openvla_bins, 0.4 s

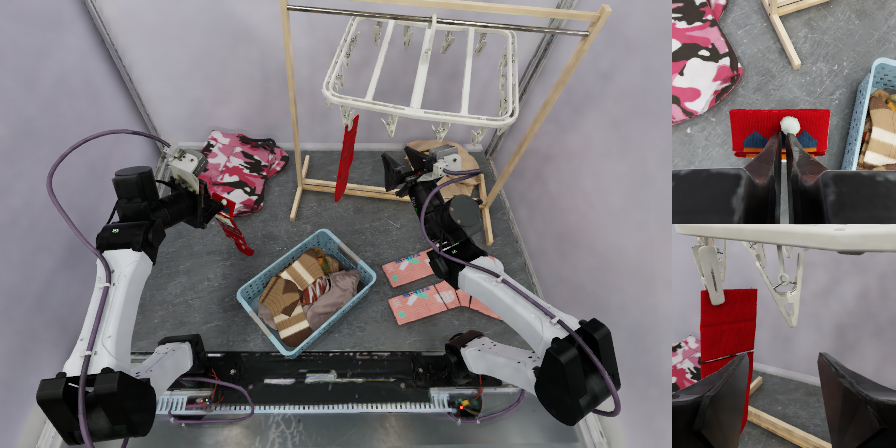R 128 -145 734, -35 -92 19, 93 -30 22, 49. L -262 -44 791, 48 -39 78, 86 38 -34, 2. Camera 891, 2 -57 -82

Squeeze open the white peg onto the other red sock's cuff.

129 123 129 128 128 126 149 130 117 117 141 137 130 0
